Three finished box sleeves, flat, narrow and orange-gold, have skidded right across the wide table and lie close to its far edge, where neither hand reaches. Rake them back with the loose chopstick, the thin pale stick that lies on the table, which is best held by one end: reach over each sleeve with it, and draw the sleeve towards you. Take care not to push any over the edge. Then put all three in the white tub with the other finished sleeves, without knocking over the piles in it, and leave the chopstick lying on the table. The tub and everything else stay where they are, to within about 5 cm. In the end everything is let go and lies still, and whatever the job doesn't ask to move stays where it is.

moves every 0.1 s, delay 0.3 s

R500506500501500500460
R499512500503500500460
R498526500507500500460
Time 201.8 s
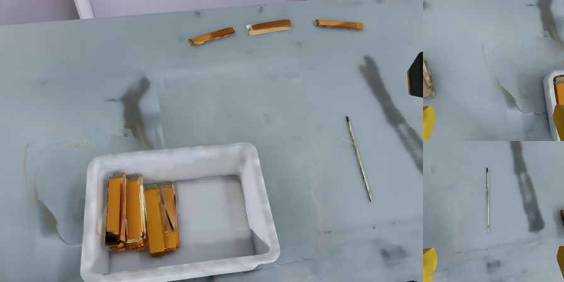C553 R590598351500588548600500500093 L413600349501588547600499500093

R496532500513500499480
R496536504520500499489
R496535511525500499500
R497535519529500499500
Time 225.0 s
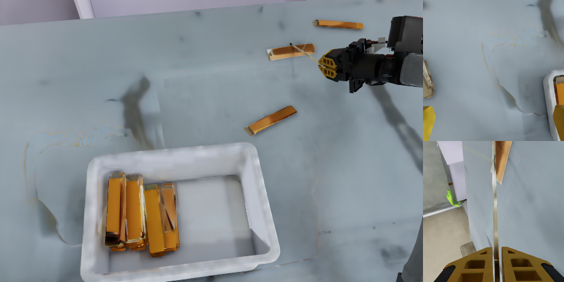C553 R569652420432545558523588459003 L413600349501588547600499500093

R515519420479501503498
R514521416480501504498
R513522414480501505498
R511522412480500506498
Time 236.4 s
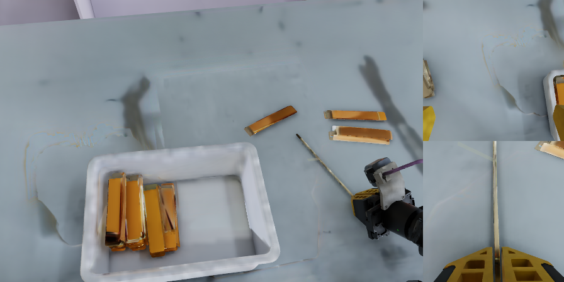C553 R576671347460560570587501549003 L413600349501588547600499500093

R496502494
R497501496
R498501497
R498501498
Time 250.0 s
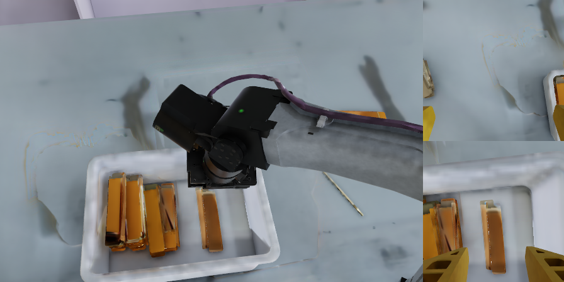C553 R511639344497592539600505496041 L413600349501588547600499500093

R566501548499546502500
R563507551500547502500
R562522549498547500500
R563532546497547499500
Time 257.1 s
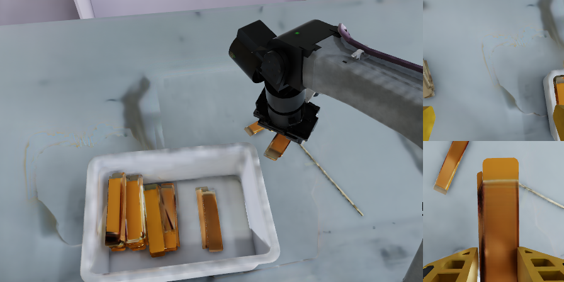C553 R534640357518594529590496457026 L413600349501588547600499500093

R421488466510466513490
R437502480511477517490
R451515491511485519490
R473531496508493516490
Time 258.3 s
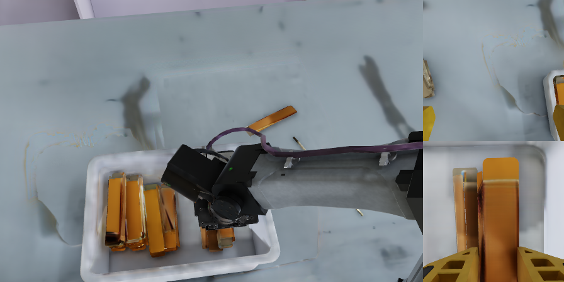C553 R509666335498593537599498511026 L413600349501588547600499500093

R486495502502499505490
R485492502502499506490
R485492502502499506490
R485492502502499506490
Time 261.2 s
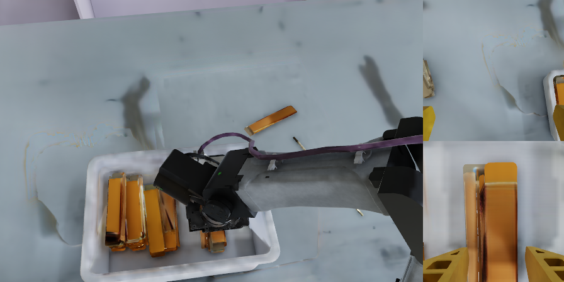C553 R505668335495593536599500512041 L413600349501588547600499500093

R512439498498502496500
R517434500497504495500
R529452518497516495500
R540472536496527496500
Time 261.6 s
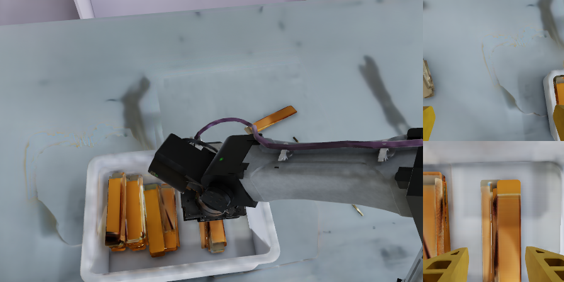C553 R503656337491592538599504512041 L413600349501588547600499500093

R554495555495539497500
R557508566495545498500
R556519568495548497500
R554523568495549497500
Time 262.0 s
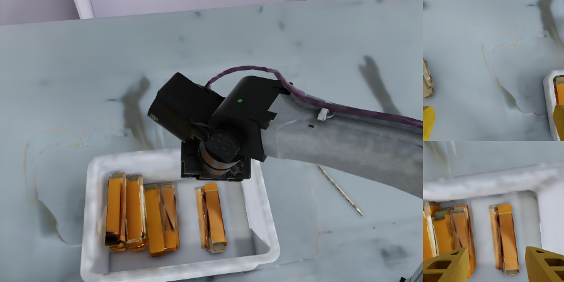C553 R507634348492590542599513491041 L413600349501588547600499500093

R551520568496547497500
R549517568498546498500
R539524561499536499500
R531533552499528498500
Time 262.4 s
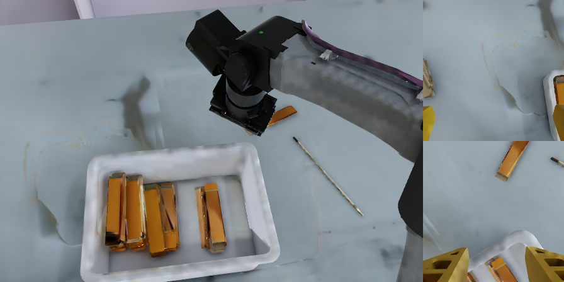C553 R521634373508591540581518445041 L413600349501588547600499500093

R522550530494518495500
R517562517491512493500
R515570505489507492500
R515571502489506492500
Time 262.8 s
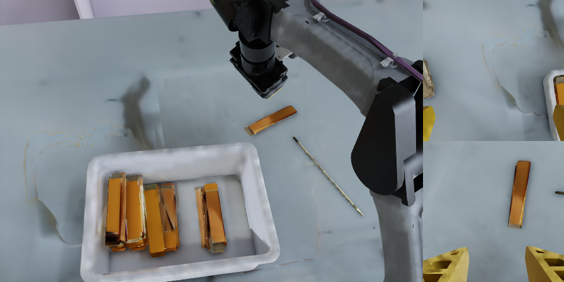C553 R528637394515590541558525422041 L413600349501588547600499500093

R514565500490504492500
R515557501491504492500
R514545500492503493500
R514535500494503494500
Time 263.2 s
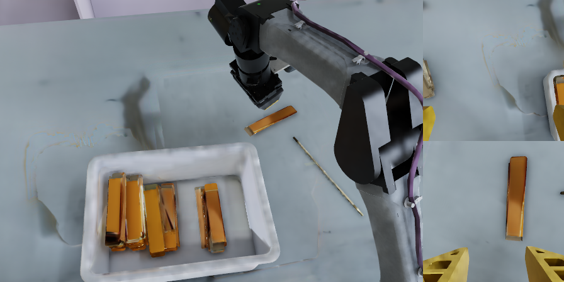C553 R529650394520592533555517418041 L413600349501588547600499500093

R514530499494502494500
R513529499494502494500
R513529498494502494500
R513529498494502494500
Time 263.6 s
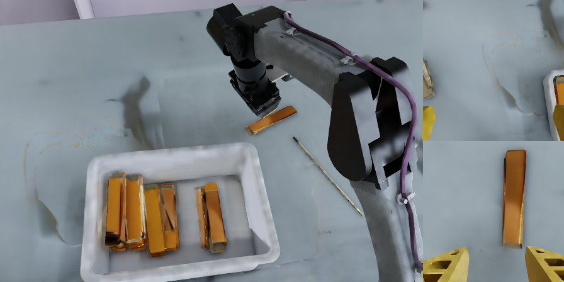C553 R529654395521593531554515417041 L413600349501588547600499500093

R512526498495502495500
R509517498496501496500
R504507499
hold
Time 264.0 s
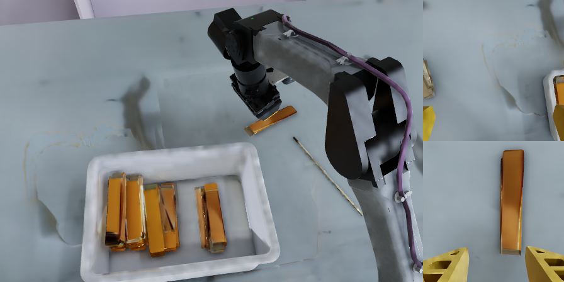C553 R531659395525593528554511416041 L413600349501588547600499500093

R500498499
hold
R499498499
hold
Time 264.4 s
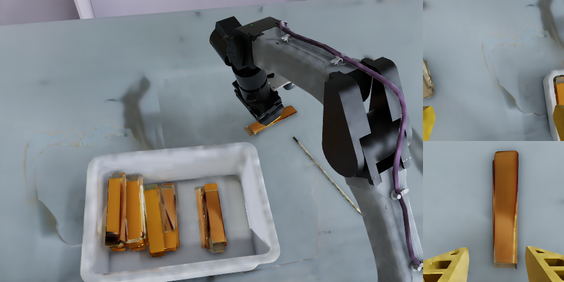C553 R533662395526593526553509416041 L413600349501588547600499500093

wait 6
R503501500500500500519
R505504501499500499519
R511510502497500498511
R517516504496500497500
R520522505494500497500
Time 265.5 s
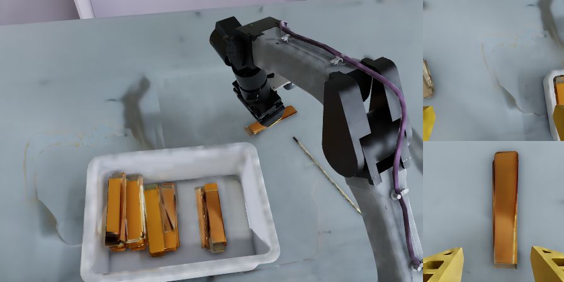C553 R533662395527593526553509416060 L413600349501588547600499500093

R520526505493500496500
R514526503494499497500
R507521502496499498500
R502515503497498499500
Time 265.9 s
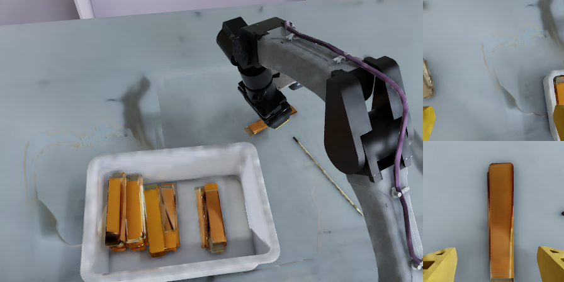C553 R537664396529593523552506415061 L413600349501588547600499500093

R500514503
R500514503498499499500
R500512504
R499508504
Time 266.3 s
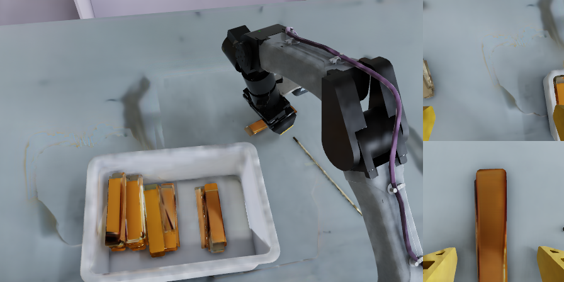C553 R540670396531593519552500415061 L413600349501588547600499500093

R499505505
R499504505
R499504505
R499504505
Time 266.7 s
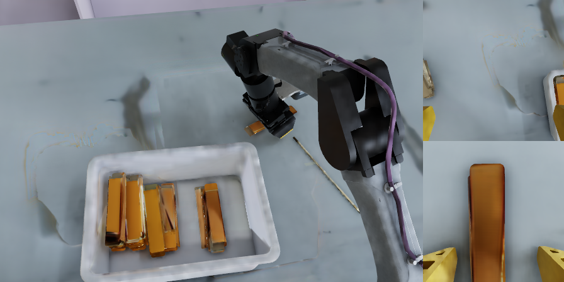C553 R540672395532593517552498415061 L413600349501588547600499500093

R499504505
R499503505
R499502504
R500502503
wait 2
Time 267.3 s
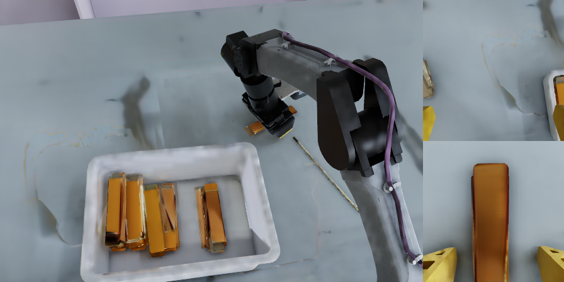C553 R540672396531593518552499415061 L413600349501588547600499500093

hold
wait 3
R501501499499500500460
R501501499499500500460
R501501497499500499460
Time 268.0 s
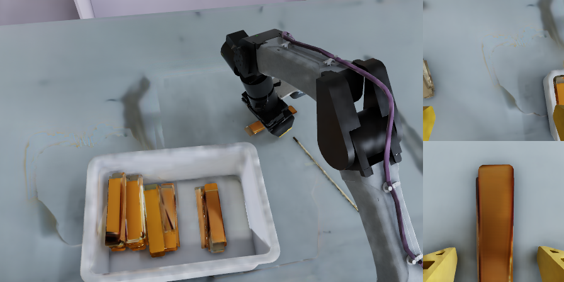C553 R540673397531593519553499415061 L413600349501588547600499500093

R501501496498500499473
R501501496498500499474
R501501496498500499474
R501501496
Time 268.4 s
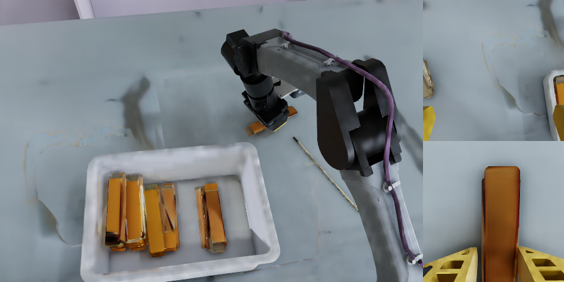C553 R539673398531593519553500415027 L413600349501588547600499500093

R501501497
R501498497499500500490
R501495497
R500481495502499501490
R500468494503499502490
R498446487504496502490
R496423480504492502490
R489401479507488503490
R483390479510485505490
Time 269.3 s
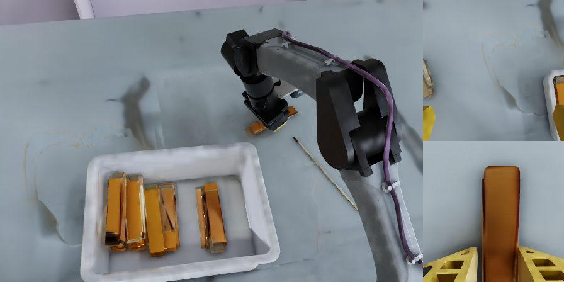C553 R540672396532593518553498415027 L413600349501588547600499500093

R470404473511478505490
R462422467510472506490
R458449447505465503490
R455470434501460501490
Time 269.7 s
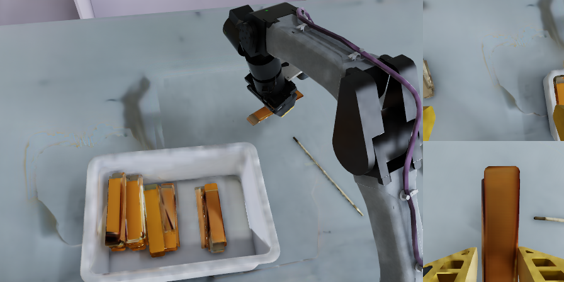C553 R537648392527593526563504422027 L413600349501588547600499500093

R451480429500458502490
R447481431502457504490
R446479434504458506490
R446479434505458508490
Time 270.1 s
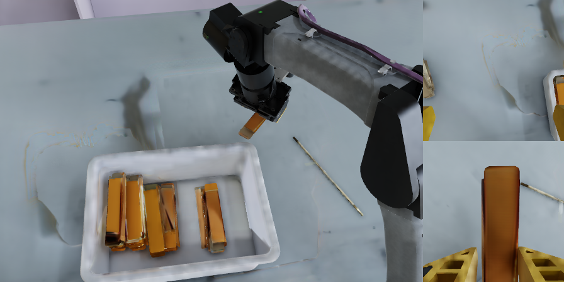C553 R527641370521593529587496451027 L413600349501588547600499500093

R443482444507463512490
R441486454509468516490
R451501473511479519490
R461514487511487521490
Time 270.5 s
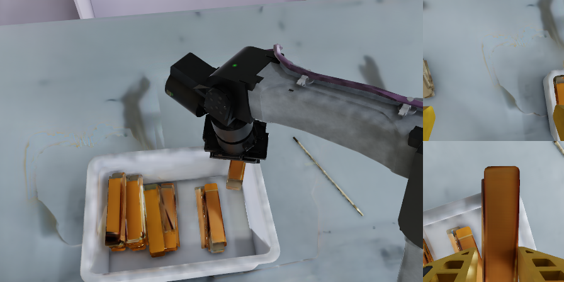C553 R513641347509594533599493492027 L413600349501588547600499500093

R478526494508493518490
R486530498507496516490
R489523499505497512490
R489517499503498509490
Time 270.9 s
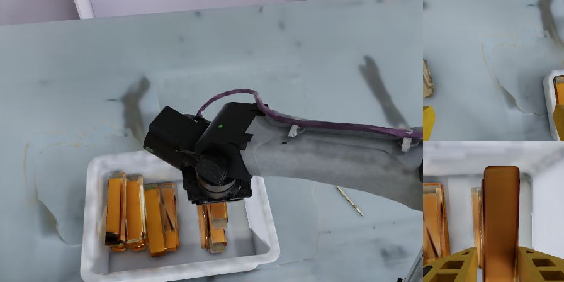C553 R507653337500593536599496510027 L413600349501588547600499500093

R484509502502498508490
R485512502501498506490
R487512500500498504490
R488507500500498504490
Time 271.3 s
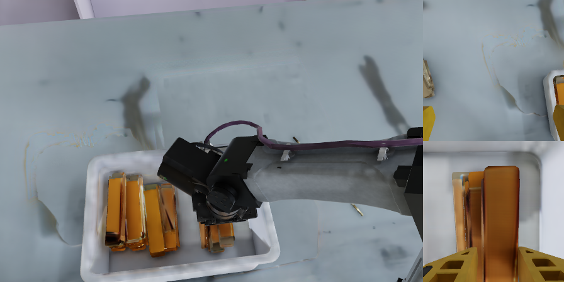C553 R509663336499593536599497510027 L413600349501588547600499500093

R488500500501498506490
R487495500502499507490
R487493500502499508490
R487493501502499508490
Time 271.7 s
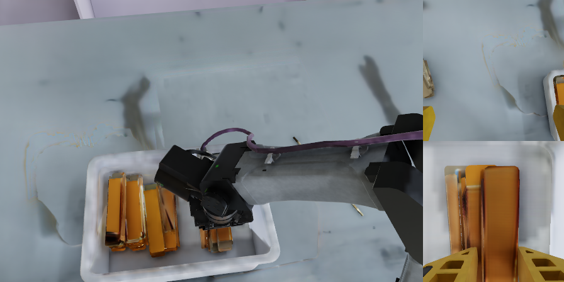C553 R509668336503594535599493511027 L413600349501588547600499500093

R487493501502498508490
R487494500502498508490
R489494500501499507490
R492494498501499505490
R494494498500499504490
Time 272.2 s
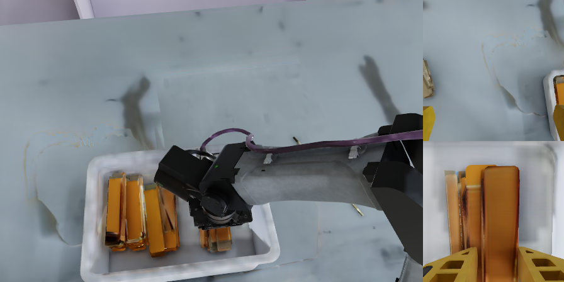C553 R508668337501594535599495511027 L413600349501588547600499500093

R496494498500499503490
R498494499
R500494500
R501496501
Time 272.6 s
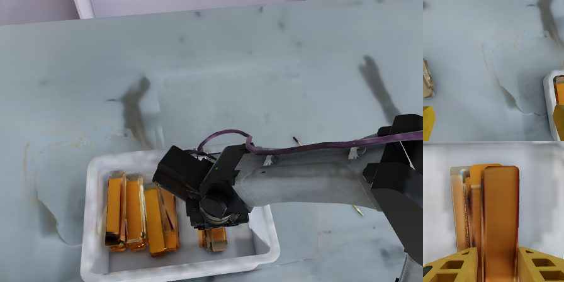C553 R506668336497594535599499512027 L413600349501588547600499500093

R501498501
hold
hold
hold
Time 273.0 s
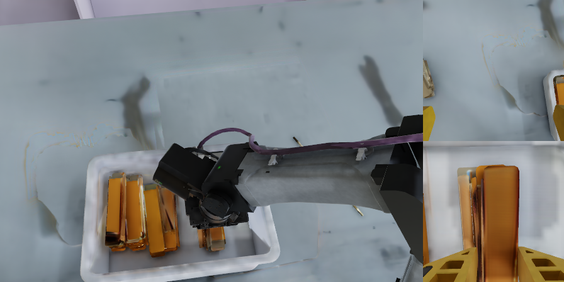C553 R505667336495593535599500512027 L413600349501588547600499500093

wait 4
R501500501501500499515
R501499501501500499515
R501494501501500500514
R500489501
R501470500500500499500
R502452500
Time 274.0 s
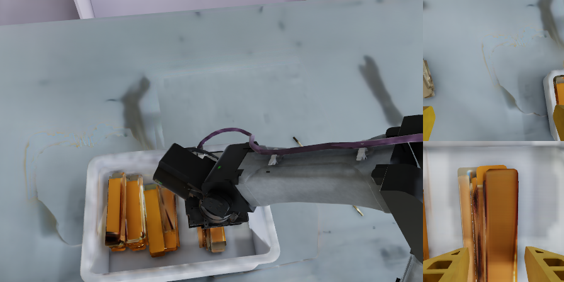C553 R505667336495593535599500512041 L413600349501588547600499500093

R505431498500500499500
R513422493
R530430481498501496500
R544441470497501494500
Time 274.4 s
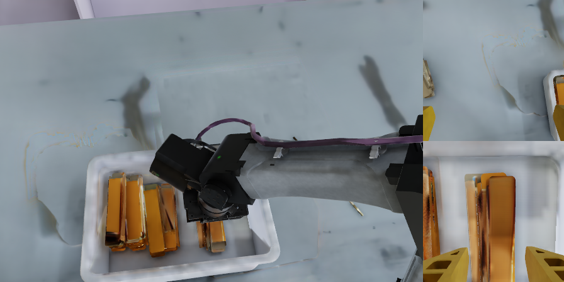C553 R504659337495593536599501512041 L413600349501588547600499500093

R545461468497501494500
R537472473498501495500
R523486484499502497500
R514496492499502497500
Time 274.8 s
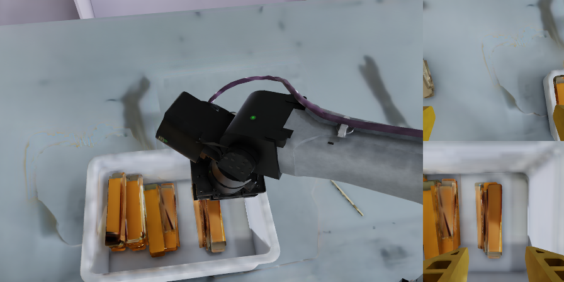C553 R510636333492593537599503513041 L413600349501588547600499500093

R508501497499503497500
R506502498499503498500
R505502498499503498500
R504502498499502498500
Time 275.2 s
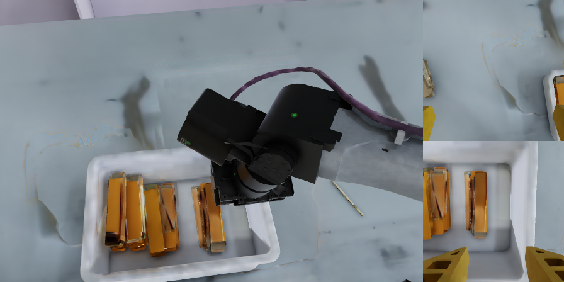C553 R516630328493593537599502514041 L413600349501588547600499500093

R504502499
R502501499
hold
hold
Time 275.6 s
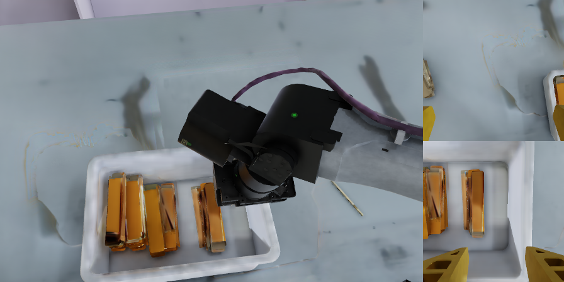C553 R517630328495593536599501513041 L413600349501588547600499500093

hold
hold
hold
hold
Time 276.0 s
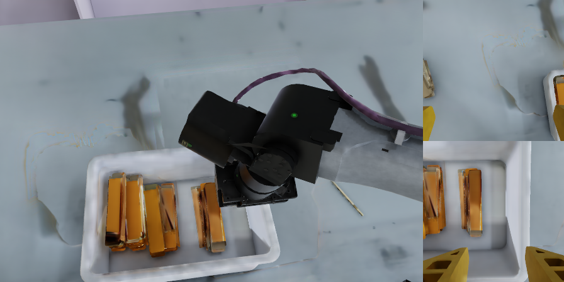C553 R518630328496593536599500512041 L413600349501588547600499500093

hold
hold
hold
hold
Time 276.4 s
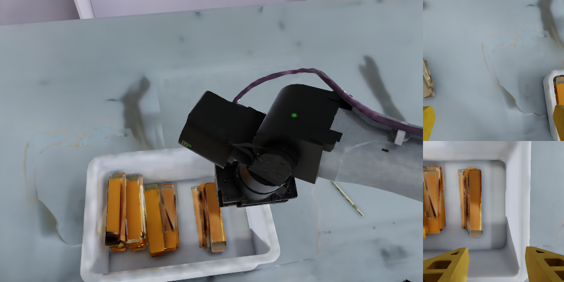C553 R518630328496593536599500512041 L413600349501588547600499500093

hold
hold
hold
hold
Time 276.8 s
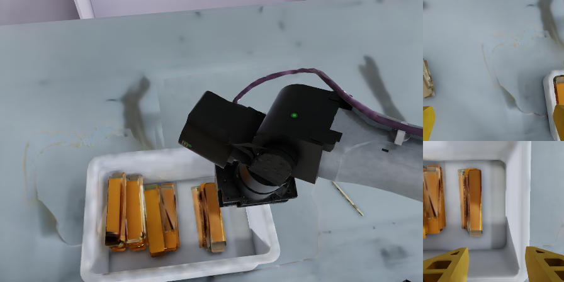C553 R518630328496593536599500512041 L413600349501588547600499500093

hold
hold
hold
hold
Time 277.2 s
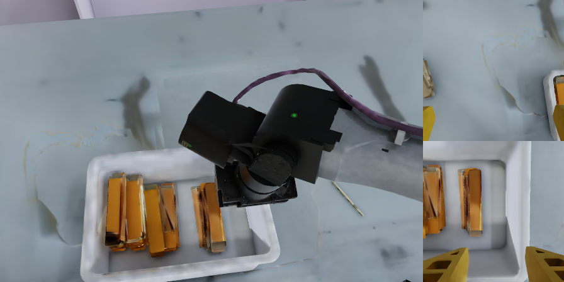C553 R518630328496593536599500512041 L413600349501588547600499500093

done
